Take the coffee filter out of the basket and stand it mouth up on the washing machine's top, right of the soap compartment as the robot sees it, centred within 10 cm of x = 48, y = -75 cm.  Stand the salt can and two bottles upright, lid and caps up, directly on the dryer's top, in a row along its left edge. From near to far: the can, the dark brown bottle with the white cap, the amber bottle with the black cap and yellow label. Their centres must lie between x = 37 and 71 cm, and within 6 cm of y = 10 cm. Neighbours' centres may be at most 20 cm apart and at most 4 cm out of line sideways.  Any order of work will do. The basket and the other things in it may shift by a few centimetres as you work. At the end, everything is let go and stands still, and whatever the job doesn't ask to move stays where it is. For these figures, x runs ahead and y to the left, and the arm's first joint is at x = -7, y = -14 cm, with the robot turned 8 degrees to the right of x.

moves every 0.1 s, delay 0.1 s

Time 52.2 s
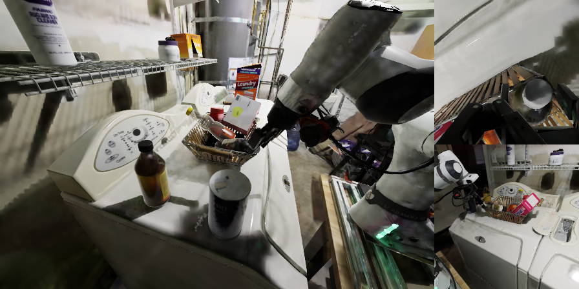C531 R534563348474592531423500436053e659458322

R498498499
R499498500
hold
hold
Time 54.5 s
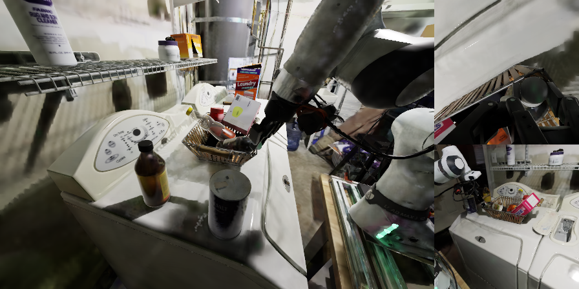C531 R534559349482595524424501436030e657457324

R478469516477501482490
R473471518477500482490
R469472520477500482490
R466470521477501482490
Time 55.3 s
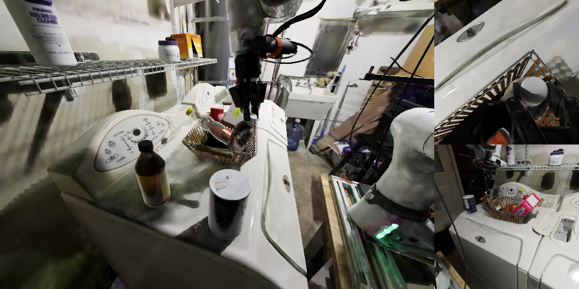C531 R528540357519595475420500439030e628458333

R478427505486532496490
R480428498487536497490
R480432493488538497490
R476444484488539496490
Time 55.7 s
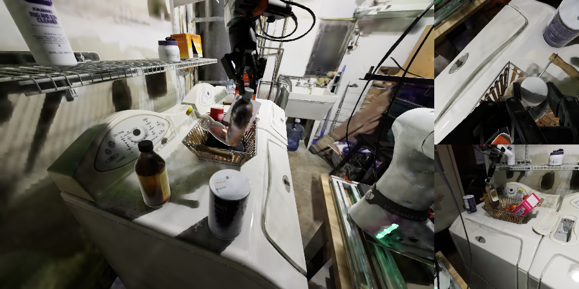C531 R523521357513588454407495464030e621460337

R472453477487539495490
R471464471487537495490
R470472469488535496490
R473480475492529497490
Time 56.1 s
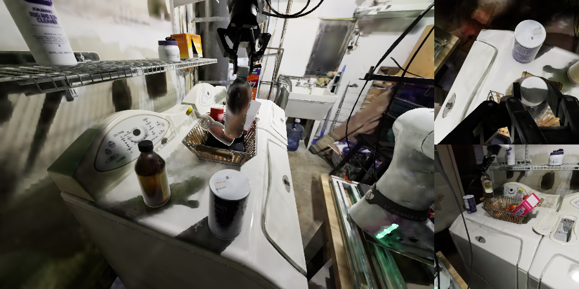C531 R516508350500581441400498497030e622460337

R478487479494524498490
R486492486496518499490
R491494493497514500490
R494495497498511501490
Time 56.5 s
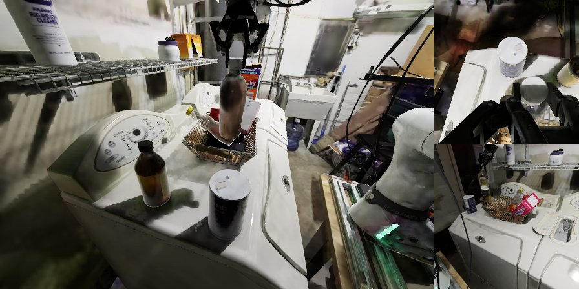C531 R511505344493577437401501513030e624459336

R494495499499509502490
R494494500499509502490
R493494500499509502490
R495495499499507501490
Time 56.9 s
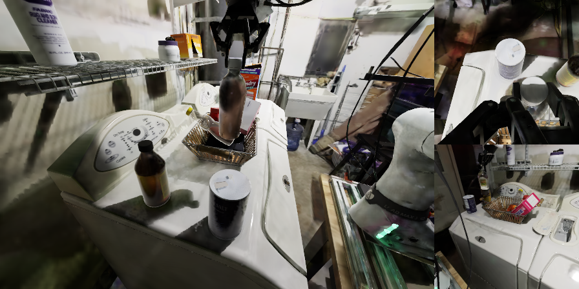C531 R511505344490577437401501517030e625459336

R497496499499504501490
R498499499
hold
R498501501
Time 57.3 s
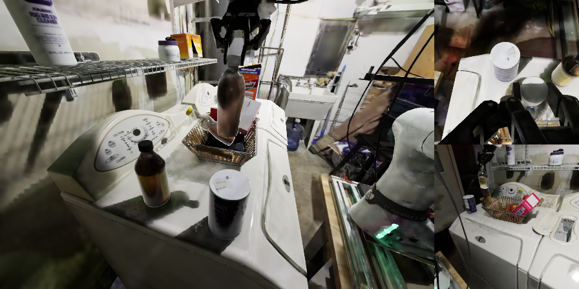C531 R510504343486576437402500521031e627458335

hold
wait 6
R493500493
R487501486
R475502470501500500490
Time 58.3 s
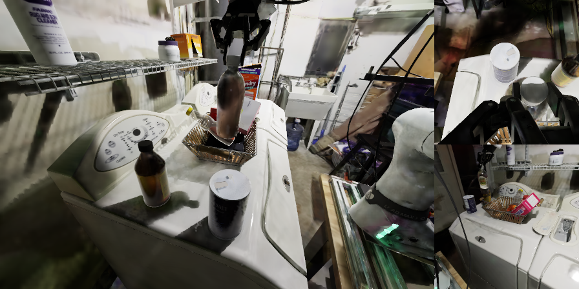C531 R510504342486576436402500521031e627459335

R465502458
R457503447502501499490
R453503441503500499490
R453511443503500498490
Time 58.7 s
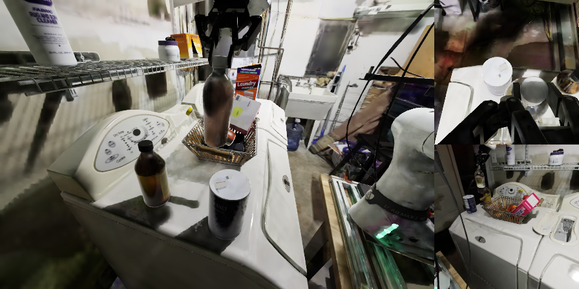C531 R501505330486576437402499521031e623459334

R454519447
R464537464
R474551478
R485562492
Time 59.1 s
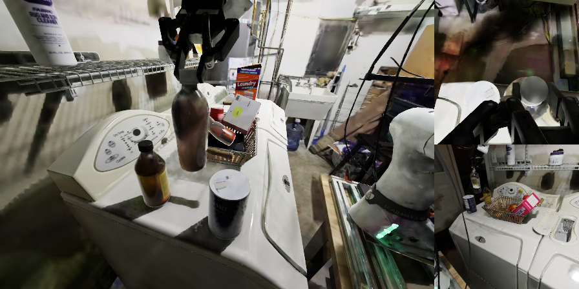C531 R489511313487578438402500521031e616462331

R494567499
R501567501
R504565500
R505553499
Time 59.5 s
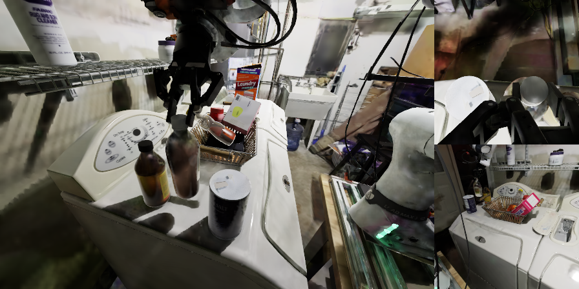C531 R485531313487578439403502523031e611463331

R505541498501498502490
R505528497501498503490
R505519497501498503490
R505510497501498503490
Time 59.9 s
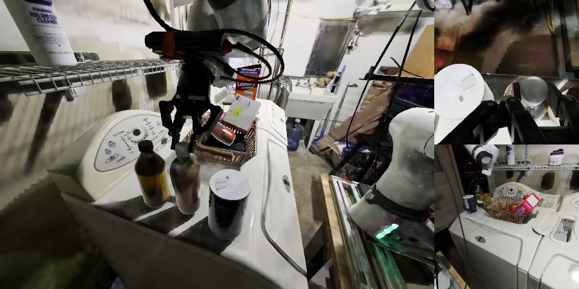C531 R485544313487578439403502523031e609464331

R504505498501498502490
R505503498501498502490
R505503498501498502490
R505503498501498502490
R505503498501497502490
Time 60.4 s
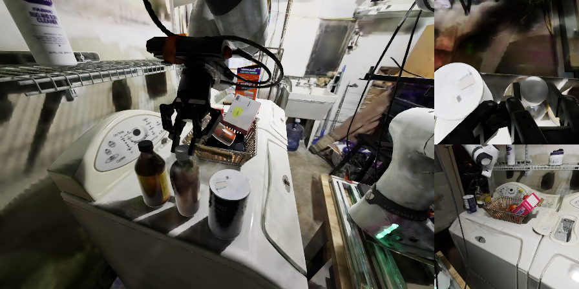C531 R485545313486578439403502524031e609464331

R505503498
R505503499
R504502500
R504502500
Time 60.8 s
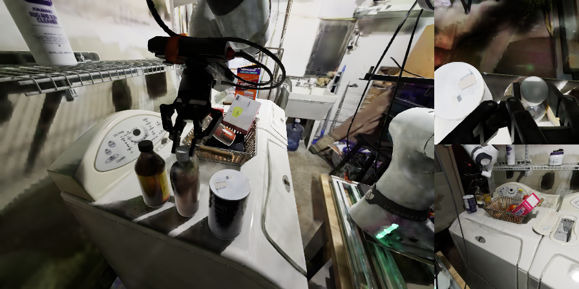C531 R485545312486578439402500522030e609464331

R503502500
R502502501
R501502501
R501502501
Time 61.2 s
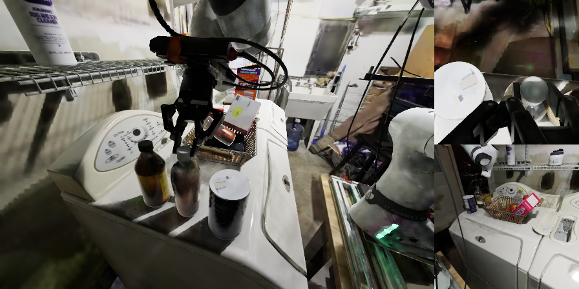C531 R486545312486578439402499521030e610464331

R501502501
R501502501
R501502501
R501502500
R501502500
R501502500
R501502500
R501502500500500499524
R501502500500500499524
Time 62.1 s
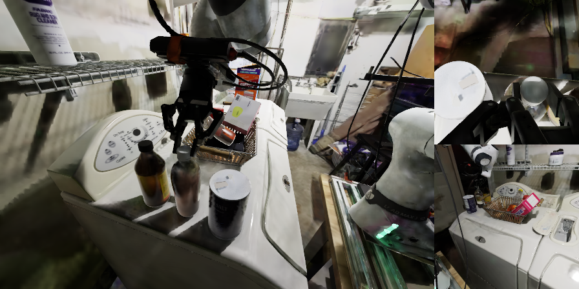C531 R486545312486578439402499521030e610464330

R501502500500500499524
R500500500500500499517
R498497501500500500509
R497496501
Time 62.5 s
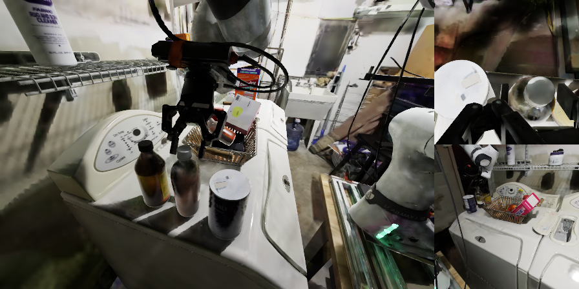C531 R487547312487578439402500521054e610464330

R497496501
R497496501
R497497501
R498498501
hold
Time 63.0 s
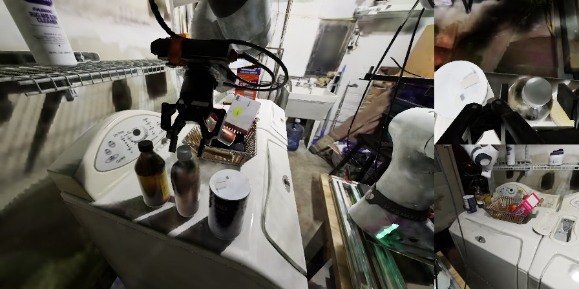C531 R486546312487578439402500521055e610464330

hold
R501494506
R502486512
R504471521
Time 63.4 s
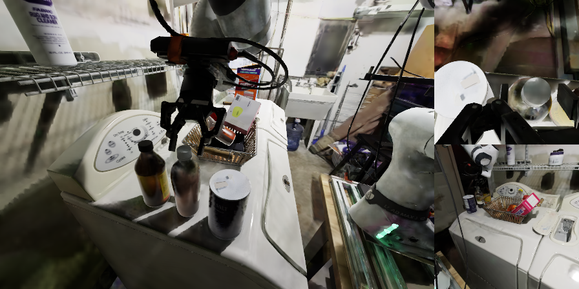C531 R486545313487578439402500521055e610464331

R506458528
R507448529
R508444527
R507453519
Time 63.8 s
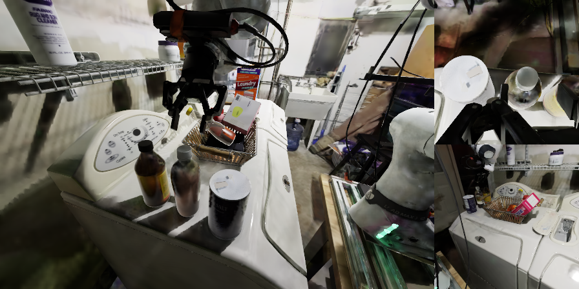C531 R487534320487578438402500521055e611463332

R506464513
R504481506
R503492502
R502499500
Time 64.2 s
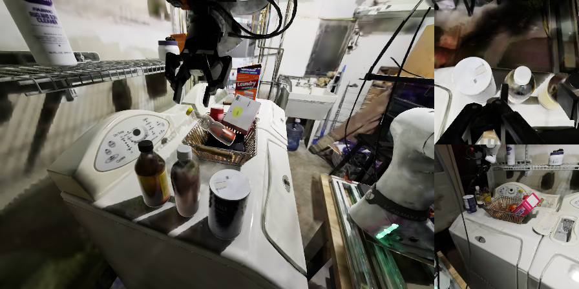C531 R488523324487578439402500521055e613463333

R502500500
R502500500
hold
hold
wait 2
